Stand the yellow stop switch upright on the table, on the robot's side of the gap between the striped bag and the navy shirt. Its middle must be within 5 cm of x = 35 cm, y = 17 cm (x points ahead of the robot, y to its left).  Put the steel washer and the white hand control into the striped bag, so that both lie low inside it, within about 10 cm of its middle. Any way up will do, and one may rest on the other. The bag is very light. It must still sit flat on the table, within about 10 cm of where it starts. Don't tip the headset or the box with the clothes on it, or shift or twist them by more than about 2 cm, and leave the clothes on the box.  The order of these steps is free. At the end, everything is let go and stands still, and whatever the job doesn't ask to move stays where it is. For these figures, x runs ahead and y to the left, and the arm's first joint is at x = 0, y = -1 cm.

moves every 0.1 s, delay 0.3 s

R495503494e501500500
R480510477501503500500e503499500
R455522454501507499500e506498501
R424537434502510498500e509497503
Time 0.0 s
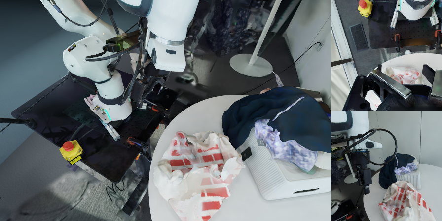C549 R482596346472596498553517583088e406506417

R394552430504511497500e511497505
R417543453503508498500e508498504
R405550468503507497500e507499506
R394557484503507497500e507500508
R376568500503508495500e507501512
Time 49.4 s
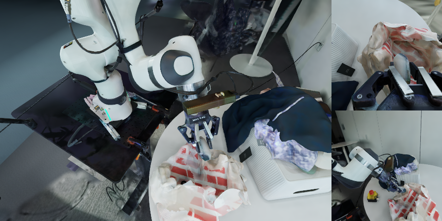C549 R527626320525578443406506467039e444498394

R481493516500487502490e484501520
R489493511500492500490e488501515
R494493507500495499490
R496494505501497499490
R497494504
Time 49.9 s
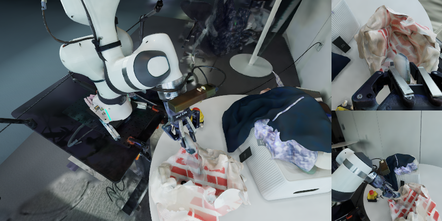C549 R517626326531581451416499446039e437497400

R497495504
R497495503
R498496503
R499497502
hold
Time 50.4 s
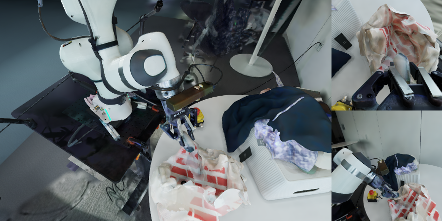C549 R516626327533581452418499443039e436498402

hold
hold
R501502500
R501502500
R501502500
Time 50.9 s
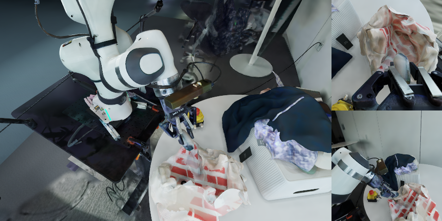C549 R515624327534581452418500443039e435498404

R501502500
R501502500
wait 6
R502499498
R502498498
R502498498
R502499499
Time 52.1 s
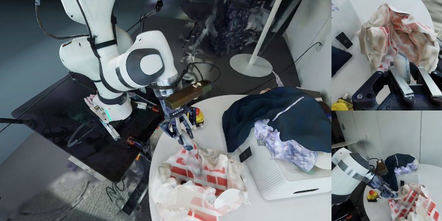C549 R515625328533581453418500442039e436498403

hold
hold
hold
hold
hold
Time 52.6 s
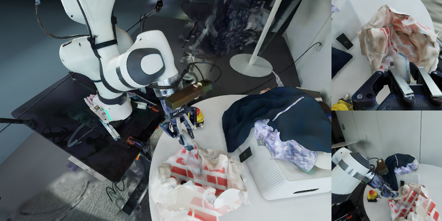C549 R516625327534581452418500443039e436498403

R499503496499505500490
R499506492499509500490
R499510487499516500490
R500514485500520500490
R501518483500523500490
R502522481501523500490
R504527479501519500490
R505532477501514501490
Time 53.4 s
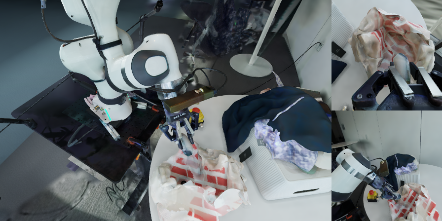C549 R514627323526580447410500457039e438498401

R507537476501508501490
R508540475501503501490
R509541475
R508542473
R506542472
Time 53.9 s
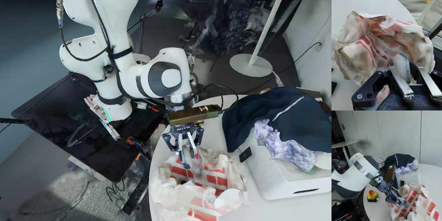C549 R515635316515580442403500475039e445498391

R505541471
R505541472
R505541472
R504541473
R504540474
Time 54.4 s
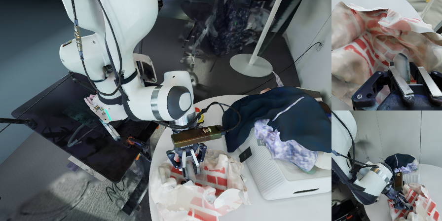C549 R518648308515580442403501476039e455503373

R502535478
R501530481
R499520487
R497512492
R495507496500500501516
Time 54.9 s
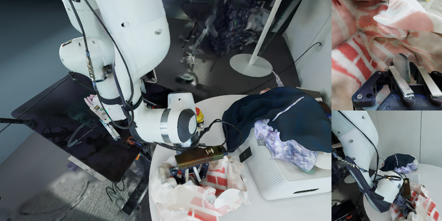C549 R521660298515581443403501476039e463511358

R493505498500500501516
R492504499500500501516
R492504500500500502509
R491493507
R491481516
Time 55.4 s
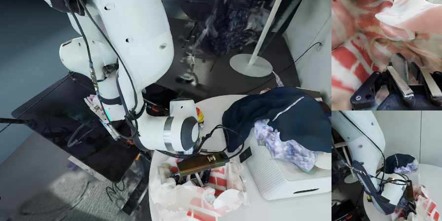C549 R522665295515581443403502476050e465514353

R489462527
R487444538
R487429544
R489440535
R487437535
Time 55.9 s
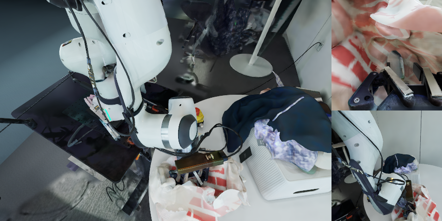C549 R520662297514581444402501478054e463512357

R486439535499498501534
R487436537499498501534
R489450530499498500530
R491466522499498500520
R492481516499498500510
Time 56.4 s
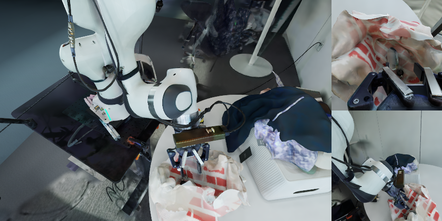C549 R519644306513581444402501478058e454502374

R495491512
R498495510
R500496508
R501496506
R501496504
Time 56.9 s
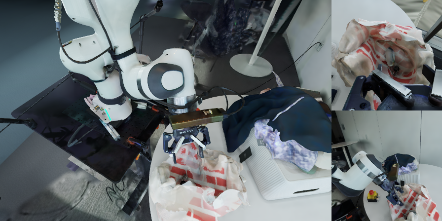C549 R516633312513580442402500478088e446498389

R500497503
R500498501
hold
hold
hold
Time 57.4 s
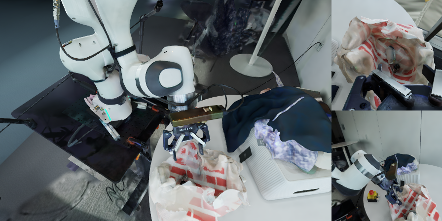C549 R516632314514581443403500477088e445498391

hold
hold
hold
hold
hold
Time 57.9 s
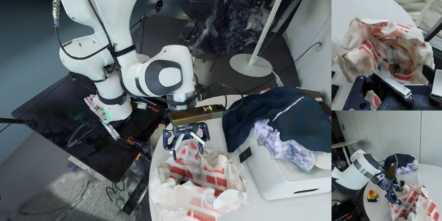C549 R516631314514581442403500477088e444498392

hold
hold
hold
hold
hold
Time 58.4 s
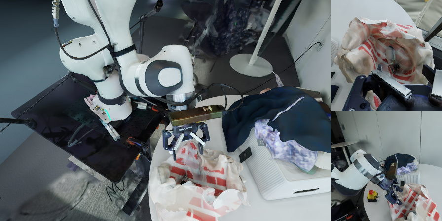C549 R516631314514581442403500477088e444498392

hold
hold
hold
hold
hold
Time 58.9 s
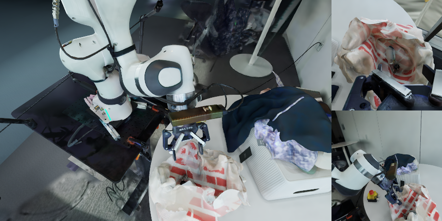C549 R516631314514581443403500477088e444498392

done
